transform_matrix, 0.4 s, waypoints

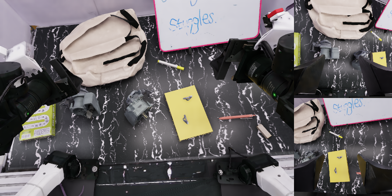R 287 -205 273, 85 24 -47, 14 -96 -24, 86. L 237 266 249, 81 -2 -58, 18 -94 29, 86. Camera 9 -19 717, 36 8 -93, 2 -100 -8
right matrix: 0.508 0.139 0.850 0.287 -0.143 -0.960 0.242 -0.205 0.849 -0.245 -0.468 0.273; gripper: 0.086
left matrix: 0.553 0.183 0.813 0.237 0.338 -0.941 -0.018 0.266 0.762 0.285 -0.582 0.249; gripper: 0.086

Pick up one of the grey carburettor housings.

right matrix: 0.407 0.481 0.776 0.242 -0.014 -0.847 0.532 -0.082 0.913 -0.227 -0.338 0.197
